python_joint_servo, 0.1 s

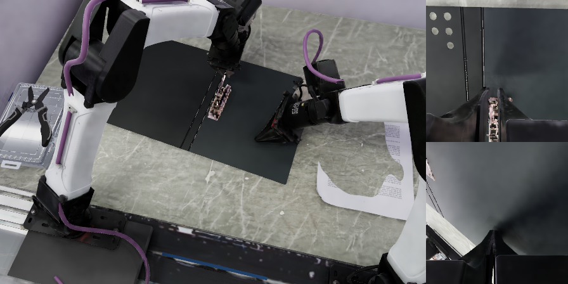R joints 27 114 58 -6 -32 45, 294 -29 13, 11 65 -75, -13 -74 -66, 0. L joints -28 127 98 -36 -10 -19, 445 85 41, 44 -5 -89, -13 -99 -1, 9. Camera -111 -5 712, 46 10 -88, 22 -97 0
right.servo_j([0.474, 1.996, 1.011, -0.110, -0.560, 0.783])
right.gripper.move(0.000)
left.servo_j([-0.495, 2.222, 1.709, -0.620, -0.168, -0.326])
left.gripper.move(0.009)

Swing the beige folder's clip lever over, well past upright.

right.servo_j([0.476, 2.000, 1.011, -0.136, -0.546, 0.766])
left.servo_j([-0.495, 2.218, 1.699, -0.632, -0.164, -0.330])
left.gripper.move(0.025)
